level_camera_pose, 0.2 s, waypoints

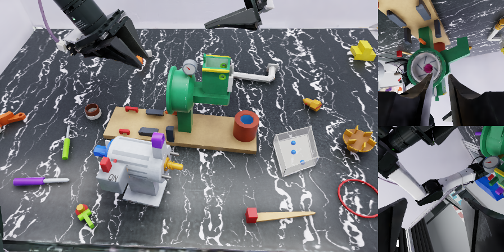R 23 205 463, -90 43 2, 33 72 -62, 83. L -114 334 487, 50 86 -10, 38 -11 92, 24. Camera 483, -1 74 67, 100 2 0
R506551366410543502533572438083 L472583372550586490538489592024

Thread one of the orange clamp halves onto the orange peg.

L470586377535594501550481585027
